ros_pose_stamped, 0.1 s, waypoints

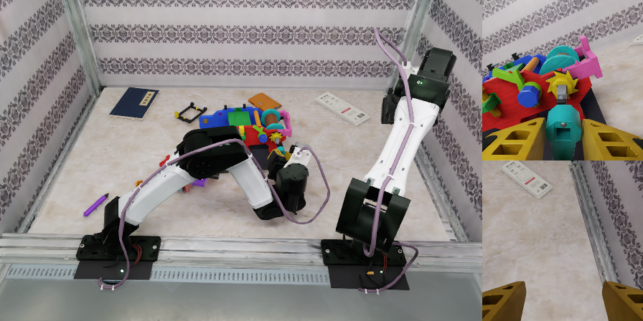R 200 -384 283, 70 -22 -68, -18 -98 12, 56. L 275 -112 83, 99 13 1, 12 -91 -40, 24. Camera -534 -14 820, 73 2 -69, 2 -100 0
right_pose: {position: {x: 0.1996, y: -0.3840, z: 0.2830}, orientation: {x: 0.914, y: -0.062, z: 0.390, w: 0.092}}
right_gripper: {position: 0.0559}
left_pose: {position: {x: 0.2750, y: -0.1116, z: 0.0831}, orientation: {x: -0.698, y: 0.100, z: -0.684, w: 0.188}}
left_gripper: {position: 0.0236}

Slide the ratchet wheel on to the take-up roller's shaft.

right_pose: {position: {x: 0.2254, y: -0.3743, z: 0.2988}, orientation: {x: 0.915, y: -0.068, z: 0.394, w: 0.050}}
right_gripper: {position: 0.0560}
left_pose: {position: {x: 0.2779, y: -0.1098, z: 0.0816}, orientation: {x: -0.699, y: 0.086, z: -0.684, w: 0.192}}
left_gripper: {position: 0.0000}
